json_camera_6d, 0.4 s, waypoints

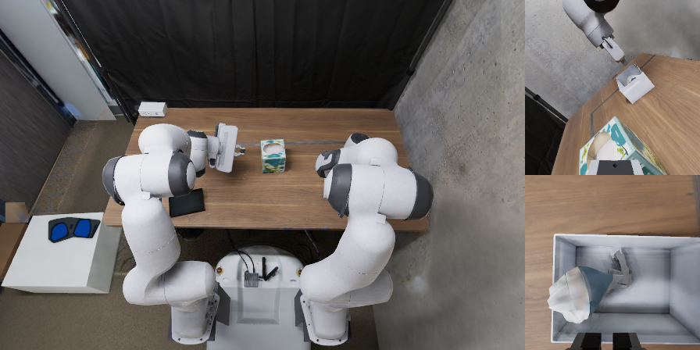R 349 20 1214, 2 52 86, 99 11 -9, 7. L -88 -106 1212, 94 10 32, -17 97 19, 0. Camera 1191, -2 -52 -86
{"right": {"position": [0.349, 0.020, 1.214], "rotation": [0.139, -0.848, 0.512, 0.990, 0.111, -0.085], "gripper": 0.007}, "left": {"position": [-0.088, -0.106, 1.212], "rotation": [0.290, 0.233, -0.928, -0.172, 0.967, 0.189], "gripper": 0.000}}

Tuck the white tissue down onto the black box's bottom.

{"right": {"position": [0.344, 0.030, 1.227], "rotation": [0.137, -0.849, 0.511, 0.990, 0.110, -0.082], "gripper": 0.010}, "left": {"position": [-0.088, -0.106, 1.212], "rotation": [0.288, 0.233, -0.929, -0.173, 0.967, 0.188], "gripper": 0.000}}
